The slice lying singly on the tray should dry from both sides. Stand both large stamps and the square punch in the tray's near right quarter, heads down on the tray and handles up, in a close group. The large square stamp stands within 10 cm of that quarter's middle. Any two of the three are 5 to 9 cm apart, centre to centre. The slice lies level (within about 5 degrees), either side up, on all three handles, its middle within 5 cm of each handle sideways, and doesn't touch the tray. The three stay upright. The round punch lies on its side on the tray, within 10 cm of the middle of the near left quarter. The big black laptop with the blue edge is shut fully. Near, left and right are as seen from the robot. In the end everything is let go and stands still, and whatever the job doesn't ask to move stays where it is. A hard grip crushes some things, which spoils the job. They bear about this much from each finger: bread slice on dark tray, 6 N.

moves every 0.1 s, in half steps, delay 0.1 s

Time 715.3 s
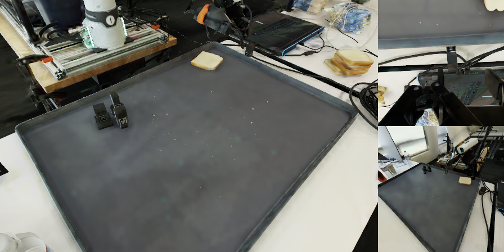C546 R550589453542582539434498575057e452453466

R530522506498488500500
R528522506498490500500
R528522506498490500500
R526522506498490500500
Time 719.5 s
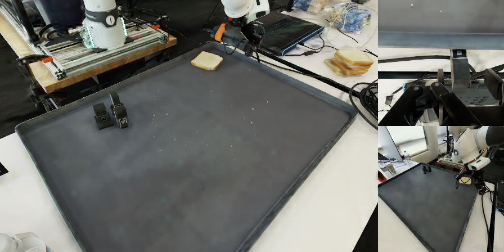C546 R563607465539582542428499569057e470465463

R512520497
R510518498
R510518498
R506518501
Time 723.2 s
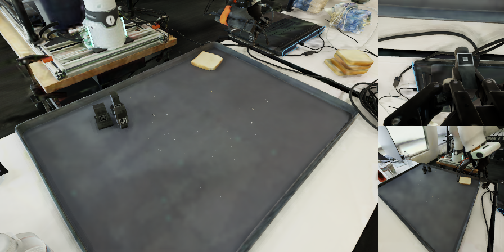C546 R564591461536585537427502568020e461458467

R463504461459498534490
R467510456456500533490
R473510453454500531490
R479508452453500529490
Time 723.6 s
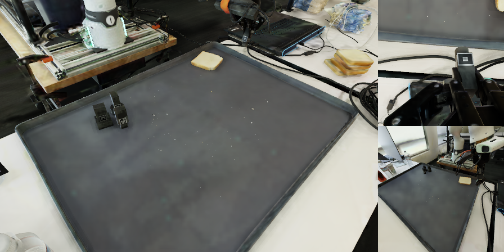C546 R556592455518596520424500564020e458456470

R481506453453500529490
R482504455455500529490
R485502454455498529490
R491500451455498529490
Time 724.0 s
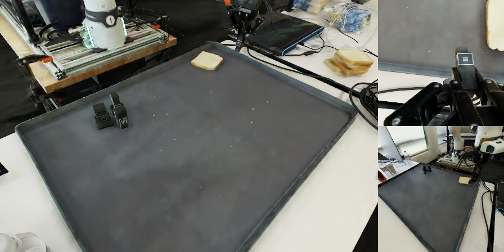C546 R549593448501600499422501562020e458456472

R497502449453498529490
R501506449451498528490
R505510448451496528490
R506512447451496528490
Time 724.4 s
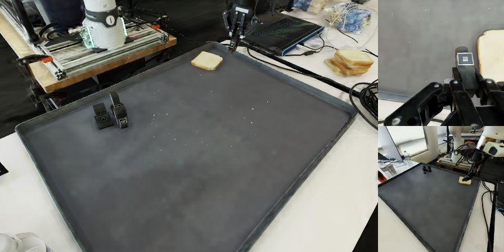C546 R542593441484596479420500559020e460457475

R510512446449494528490
R512510446449494528490
R512510446447494526490
R515510447447492526490
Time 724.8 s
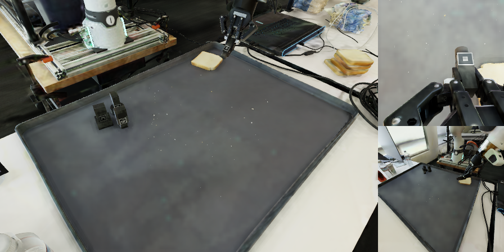C546 R536594433469586459418498557020e466460478

R515512449447492526490
R518516453446492525490
R523524458450490522490
R527532463453490519490
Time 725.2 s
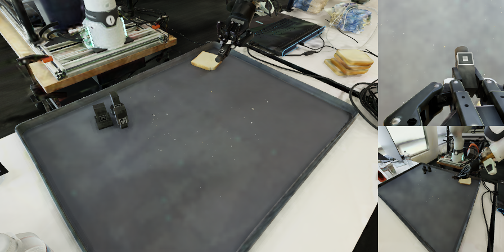C546 R531595426457569441417495555020e474467483

R532550470465492510490
R536560477476494501490
R539550483483494496490
R544548488486494493490
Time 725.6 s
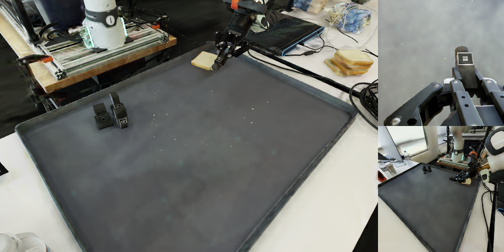C546 R529602423453559434416494555020e481474486

R548546493490494490490
R551548497491492490490
R549548499491492490490
R547548500493494489490
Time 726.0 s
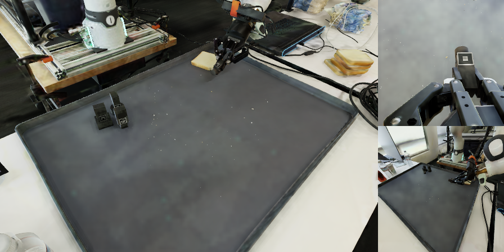C546 R529606422452557433416494555020e484477487

R548546502493494489490
R548538502493494489490
R548538503495494489490
R546538506495494487490
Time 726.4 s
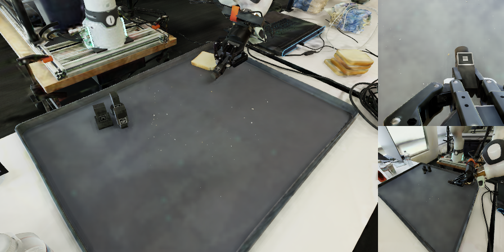C546 R529609421452556433416494554020e485480488

R546542506495494487490
R545540506495494489490
R545536506495494489490
R545530506497494488490
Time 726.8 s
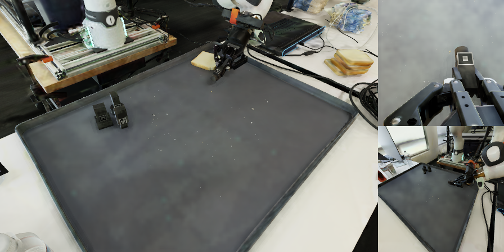C546 R529611421452556432416494554020e486481488

R545528506497494488490
R545524508497494488490
R543524509497494488490
R536520506496494491490
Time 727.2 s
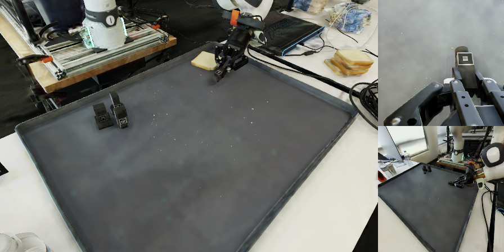C546 R532612422454557432416496554020e487482488

R523514501497496495490
R512508499
R505502497
hold
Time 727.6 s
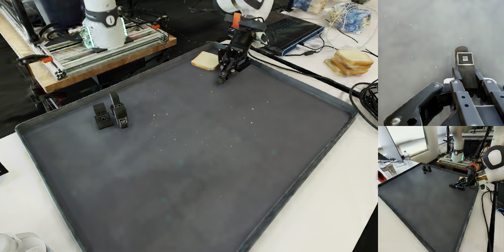C546 R535615422457557430415499552020e488484488

hold
R498496500
R497498503
R497498503
R497498503
R497498503
R496498501
R496498501
R496496501500500500516
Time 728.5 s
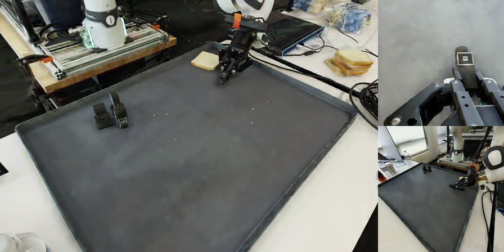C546 R535615422457557430415499552020e489484488

R496496501500500500516
R496498501500500500516
R496498501500500500509
R496496501
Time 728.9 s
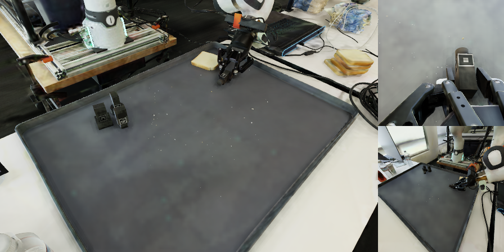C546 R535615422457557430415499552036e489484488

R496496501
R496496501
hold
hold
hold
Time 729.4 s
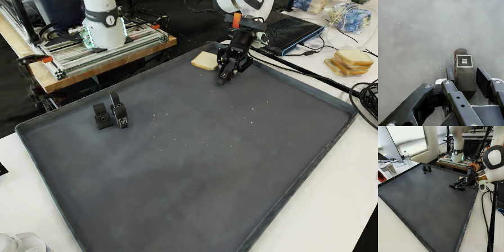C546 R535614422457557430415499552036e488484488

hold
R507476511
R512450518
R515424538502500500500
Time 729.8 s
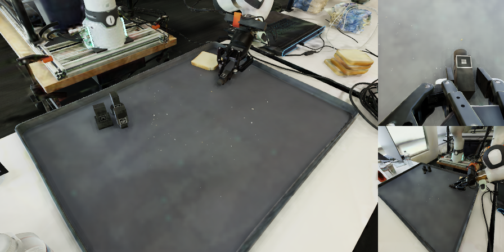C546 R536613423458558430415500552036e487482488

R512404551
R500422564517500494500
R490446572530500487500
R476476577544500484500
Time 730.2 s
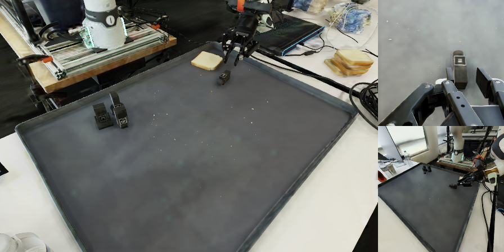C546 R539601431461562432414502551036e481474488

R471496580551498480500
R468508585552498478500
R468510585554498475500
R469512589554498475500
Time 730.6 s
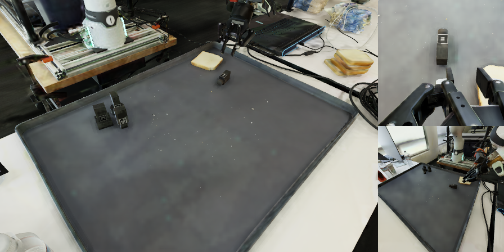C546 R537602442471580447414501550036e471464484

R471510589554498475500
R473508588552498476500
R474506584550496476500
R480502558537498483500
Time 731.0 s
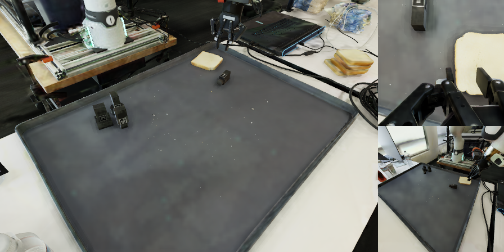C546 R533604456483594469413500550036e462458479

R485502551533498484505
R490502545531498485505
R492504545529498485500
R493502534524498488500
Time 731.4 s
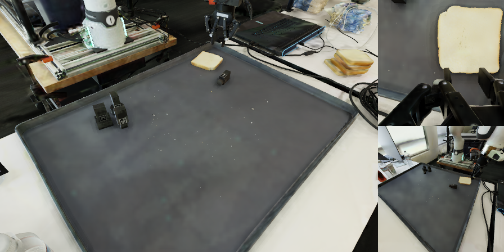C546 R531605464491598484413500549042e457455477

R496500526521498491500
R499500521519498492500
R502500518517498492500
R502500516517498492500
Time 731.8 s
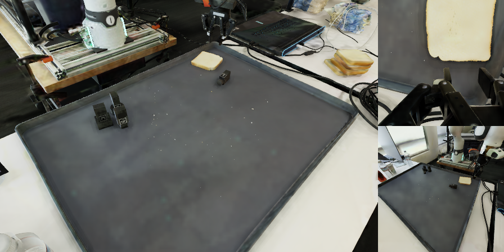C546 R529605469495600492413500549042e454454476

R502502516515498493500
R503502514515498493500
R504500509513498493500
R505500503509498494500
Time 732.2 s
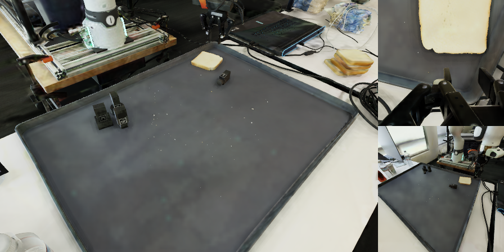C546 R529605472498600498412499548042e453453476

R506498499505498497500
R507498496
R509498496
R509498496
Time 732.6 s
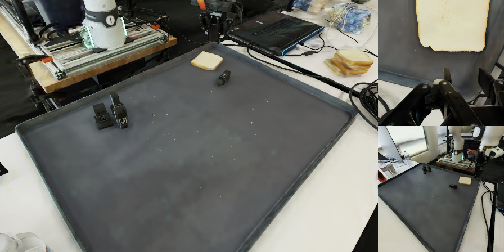C546 R528605472499600499412500548042e453453476

R509500496
R509500496
R507500496
R506500499
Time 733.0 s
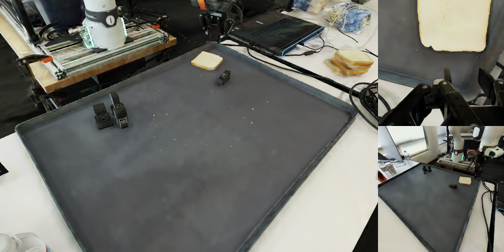C546 R529605472499600500412499548042e453453476

R506500501
R506500501
R504500501
hold
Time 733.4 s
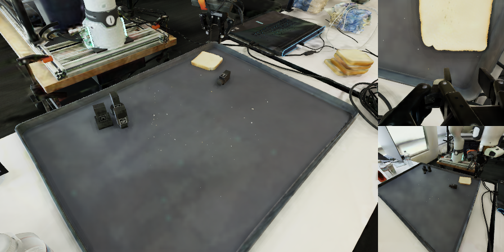C546 R529605472500600500412500547042e453453476

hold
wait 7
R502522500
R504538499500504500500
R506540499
